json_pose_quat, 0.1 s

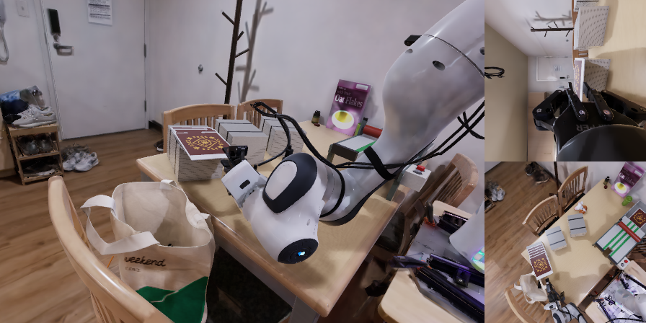R 581 372 156, 92 -39 2, 2 1 -100, 31. Camera 152 821 439, 58 -70 -42, -71 -68 15
{"arm": {"position": [0.581, 0.372, 0.156], "rotation": [0.398, -0.383, 0.588, -0.591], "gripper": 0.031}}

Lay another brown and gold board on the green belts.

{"arm": {"position": [0.586, 0.381, 0.137], "rotation": [0.397, -0.400, 0.584, -0.585], "gripper": 0.030}}
